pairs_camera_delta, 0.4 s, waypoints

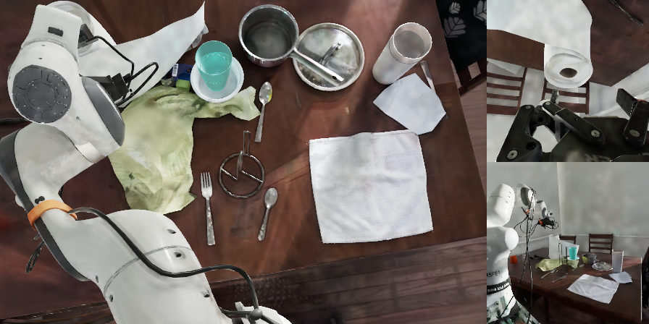R -355 -216 866, -31 -39 87, -86 51 -7, 84. Camera 1195, 0 -17 -99

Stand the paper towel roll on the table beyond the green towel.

position x=+0 y=-1 z=+2 rotation rx=-0.2 ry=+0.1 rz=+0.0 grip=+1
